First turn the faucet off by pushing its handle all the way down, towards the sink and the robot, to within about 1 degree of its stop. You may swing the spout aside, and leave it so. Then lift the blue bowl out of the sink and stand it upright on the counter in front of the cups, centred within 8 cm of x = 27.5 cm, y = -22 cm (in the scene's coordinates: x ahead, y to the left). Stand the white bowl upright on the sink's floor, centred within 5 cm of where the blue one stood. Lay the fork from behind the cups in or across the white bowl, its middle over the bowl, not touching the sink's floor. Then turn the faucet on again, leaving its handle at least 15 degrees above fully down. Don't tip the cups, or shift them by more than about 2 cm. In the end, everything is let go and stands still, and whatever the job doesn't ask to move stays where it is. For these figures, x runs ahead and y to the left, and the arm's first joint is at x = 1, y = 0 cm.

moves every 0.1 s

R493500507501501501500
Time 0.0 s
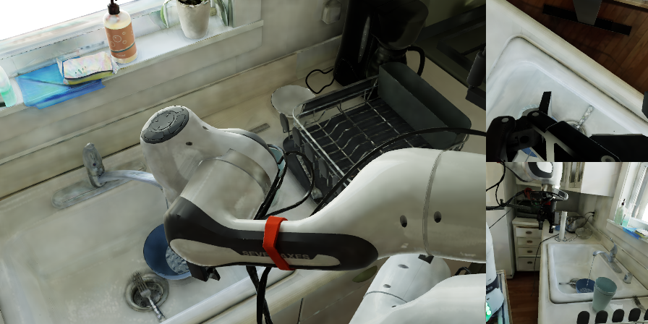C549 R497703370522598503457512411088e588617314

R487500513502502503500
R476500524503504505489
R469499533504506506489
R467498536504507506492
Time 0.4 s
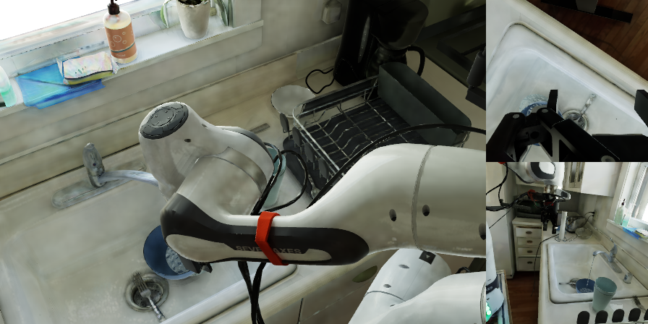C549 R491704375516599505454512412076e585615315

R465498539504507506491
R463497541505507506491
R461497543505508506494
R470497534504506504500
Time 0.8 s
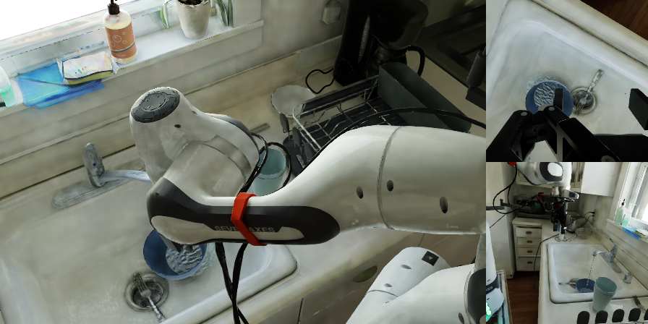C549 R482704384510599508448512415067e577612319

R469497534504506504492
R468497536505507505492
R464497540506507506494
R471497533504506505500
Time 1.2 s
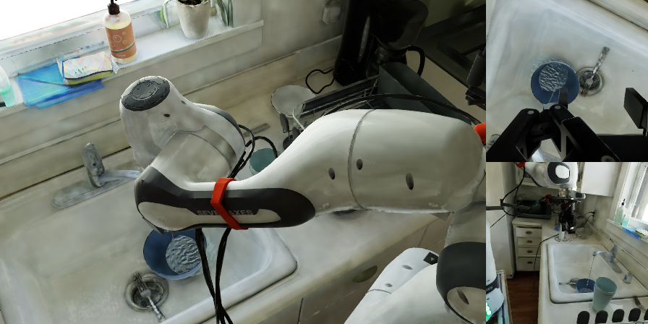C549 R473704393505599512443512419059e571611324

R470498534504506505491
R467497536505507505491
R463497540506507506494
R470497533505506505500
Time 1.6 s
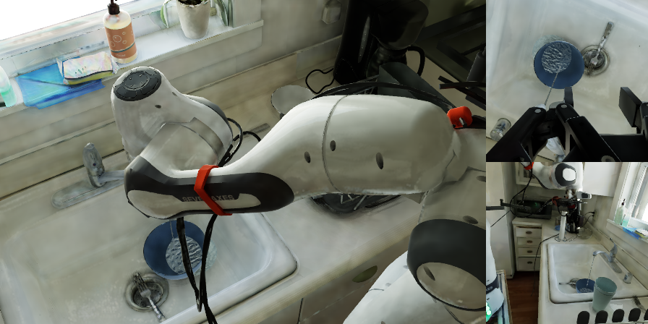C549 R465703401499599515438512423050e565610329

R469498533504506505492
R467498535505506505492
R463497539506507506494
R470498533505506505500
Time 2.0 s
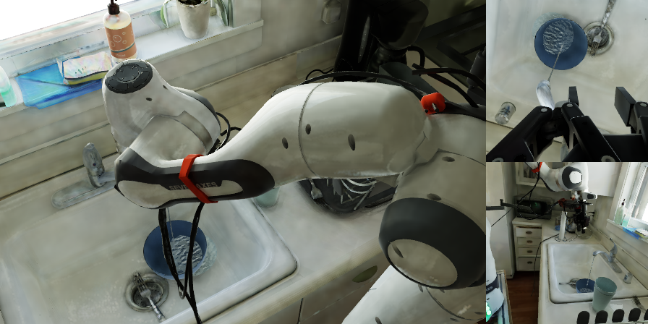C549 R457703410494598519433511426042e559609334

R468499533504506505491
R466499535505506506491
R462498539505507507494
R469498532504505505500
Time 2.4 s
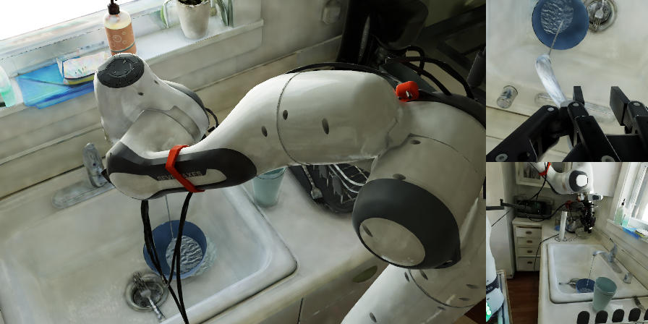C549 R450703417490597523429509430032e554610339

R468498533504506505492
R466498535505506506492
R461497539506507507494
R469498532505505505500
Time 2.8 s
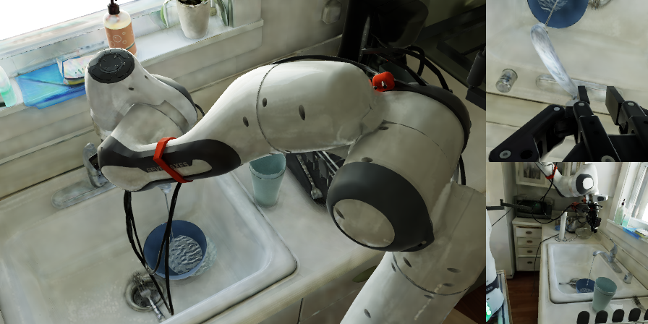C549 R441703426485595528425508435024e548611346

R467499533504506505491
R465499535504506506491
R461497539505507507494
R468498533504505506500
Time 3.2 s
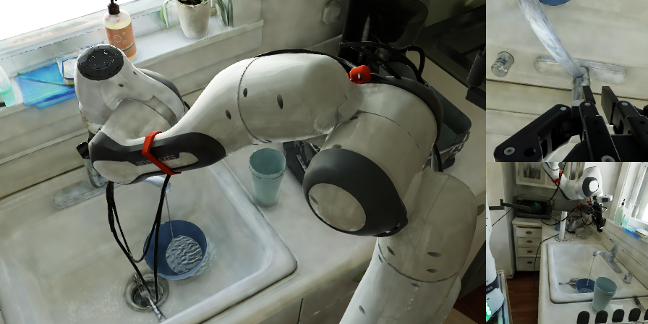C549 R433703434482593532421506439015e542613352

R467499534504506506492
R467499535505506506492
R467498536505506507494
R469498534504505506500
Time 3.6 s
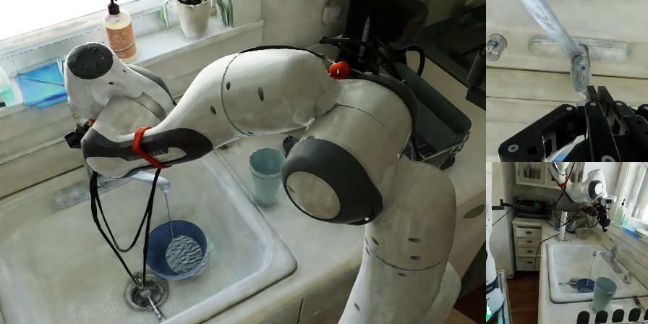C549 R425703442478591536418503443007e537616358

R473498531504505505495
R477498527504504504495
R480497523503503504500
R482497519503503503500
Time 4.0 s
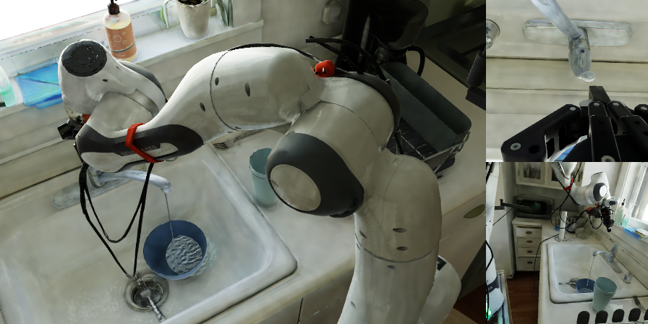C549 R419704448476589539416501446002e533619362

R484497517503503503500
R487497514503502502500
R487498513503502502498
R488498513503502502498
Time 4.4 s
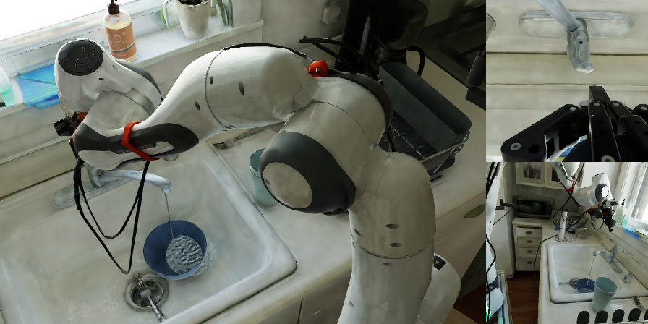C549 R417704451475588540415500447002e531620364

R488497513503502502498
R490498512502502502498
R492497510
R493497508
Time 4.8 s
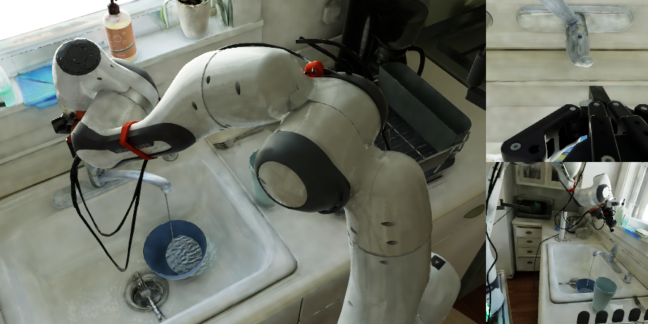C549 R415704452475588541414499448002e530621365

R494497507
R495497506
R496498505
R496498505
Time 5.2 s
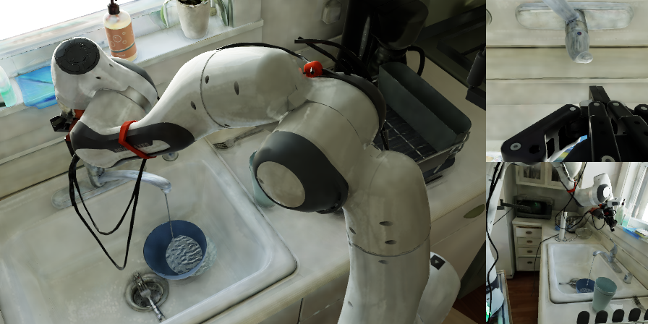C549 R414703453474587542414499449002e529622365

R497499503
R498500502
hold
hold
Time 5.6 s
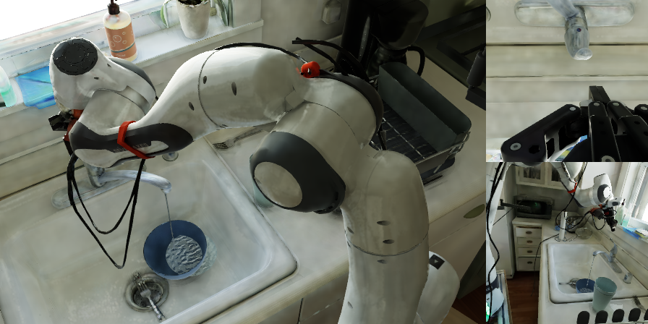C549 R414703454474587542414499449002e528622365

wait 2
R499509505
R497519511
R495530518
R492538522
R492530518
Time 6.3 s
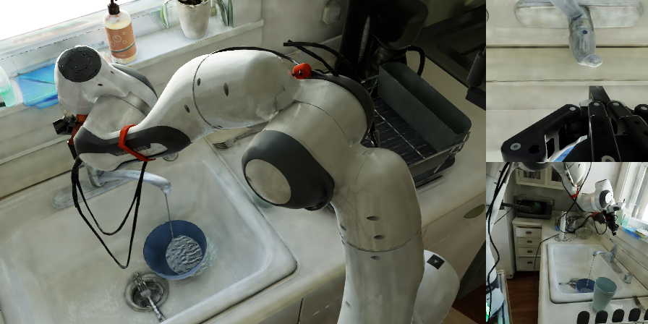C549 R413711458475587542414500449002e526625369

R494525510
R497520502
R502514493
R506511488
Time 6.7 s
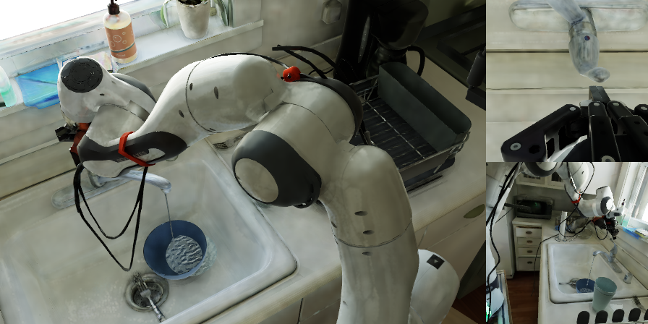C549 R412717460474587542414499449002e523628371

R508508488
R511507486
R514506485
R515507483
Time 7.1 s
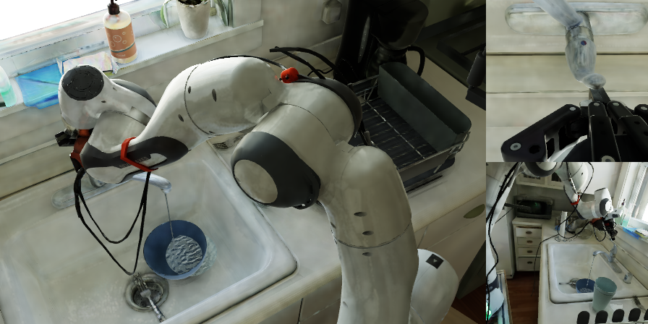C549 R411719458473586543414499449002e523628371

R516506484
R516505483
R517505484
R517506483
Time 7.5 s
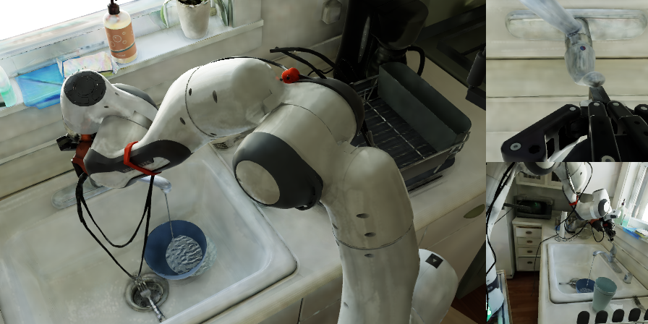C549 R412721456473586543414499449002e523627370

R517506483
R516505484
R515504487
R515504488
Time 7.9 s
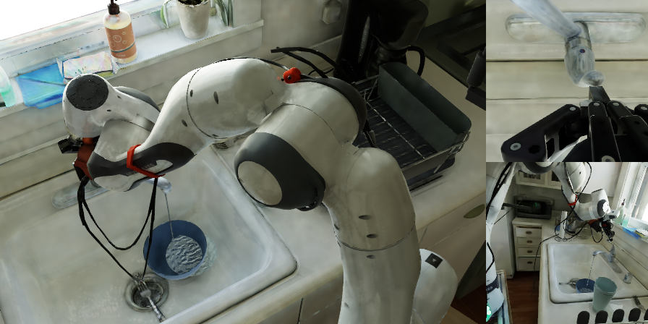C549 R413721455473586543414499449002e524626369

R514504488
R514505488
R514505488
R514505488
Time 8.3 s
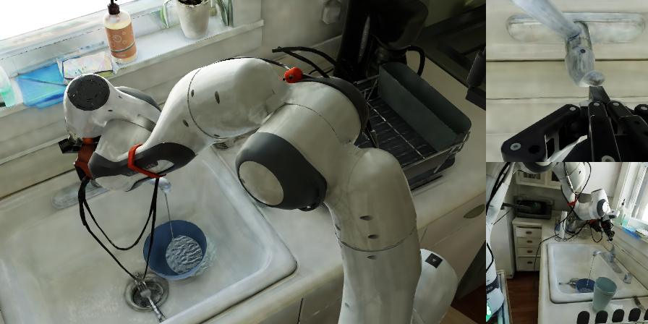C549 R414721455473586544414499449002e524626369

R513506489
R511507490
R510508490498500497498
R509509491498500497498
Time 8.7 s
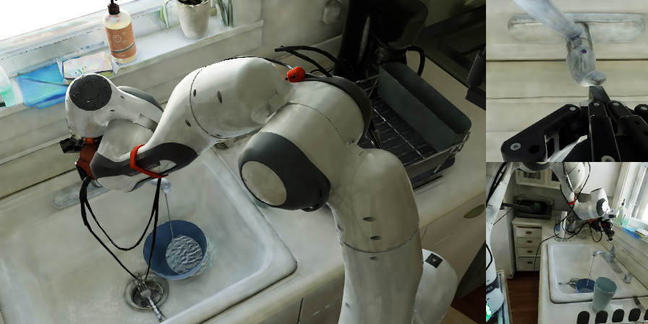C549 R414720454472586544414499449002e525625368

R509509491498500497498
R509509491498500497498
R508497491497499496498
R507484490497498494498
R512475480495497491522
R515467471494496490522
R518477462494495490535
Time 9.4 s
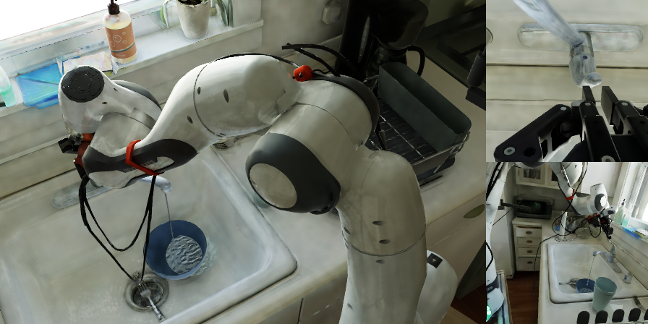C549 R417715449478589541415503448020e528622365

R520489458495494491525
R517498469496495493516
R516512472496495494513
R514521474495495494507
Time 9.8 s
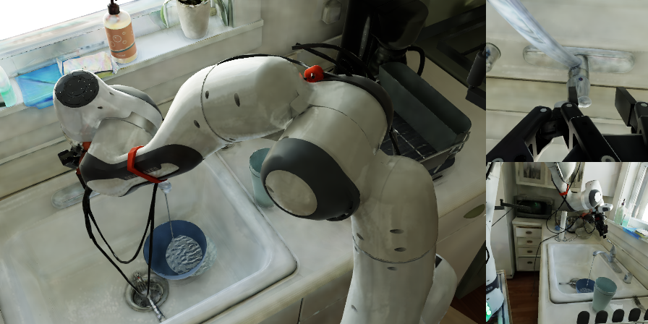C549 R422716439483591538417507445045e531619361

R513528472495495493505
R509521477496496495500
R506522477496496495500
R505524478497496495500
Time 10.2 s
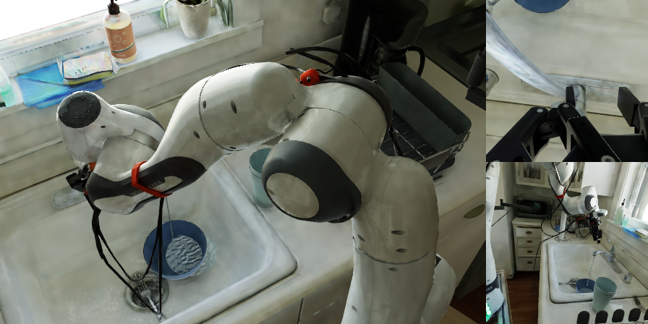C549 R426726432488593533419510442047e531619360

R505529477497495495500
R503523483498496496500
R501526485498496496500
R499530487498496496500
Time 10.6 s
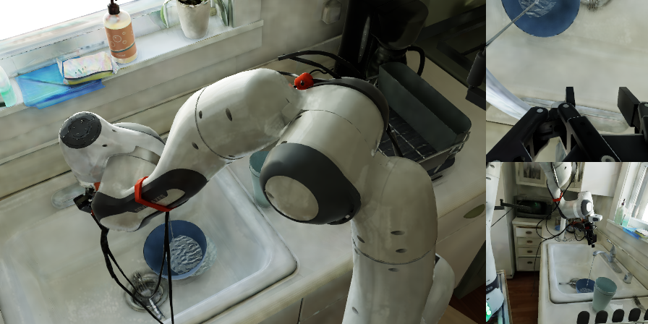C549 R430735425493595530422514439047e530619359

R499536485498496496500
R496530489498497497500
R496532490498497498500
R496534492498497498500
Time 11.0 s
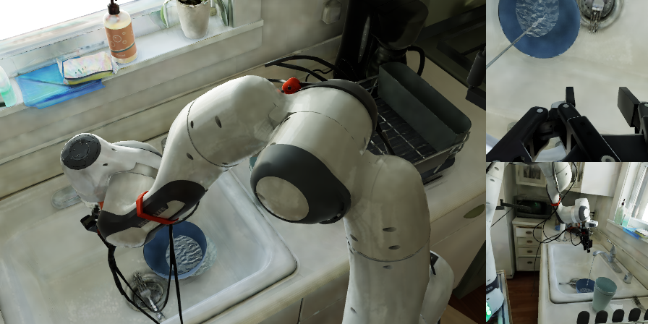C549 R433744420497596528424516437047e527621361

R498538492498496497500
R496531495498497498500
R496534498498497498500
R496536501498497497500
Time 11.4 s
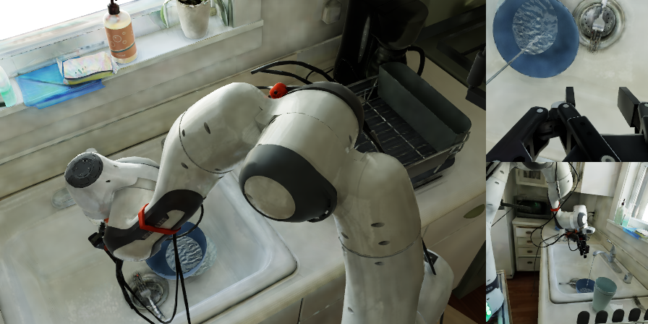C549 R436756416502597525427519434047e523624364

R498541502497496497500
R495534504498497498500
R495536508498497498500
R495538512498496497500
